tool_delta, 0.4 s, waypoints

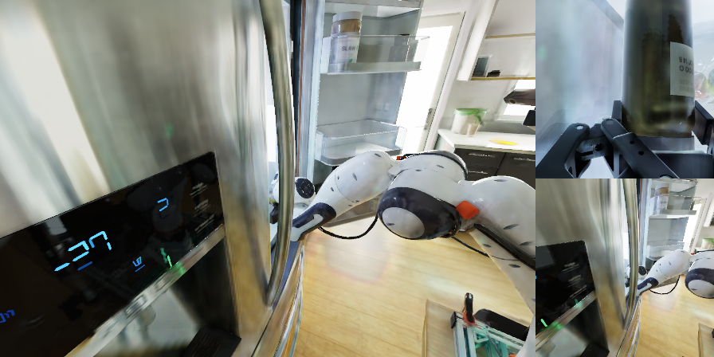R -67 503 840, -52 50 69, -79 1 -61, 62. Camera 607, -1 43 90, 100 3 0

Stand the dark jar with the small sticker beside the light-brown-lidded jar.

R499500498499500500515
